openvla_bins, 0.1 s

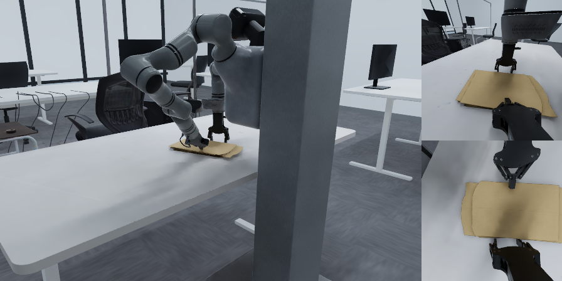R 35 2 1491, 1 96 28, -92 -10 37, 63. L -38 26 1349, 24 41 88, 95 10 -31, 0. Camera 445, 0 -96 -29

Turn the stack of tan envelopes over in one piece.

128 128 128 128 128 128 254 128 130 128 128 128 128 0
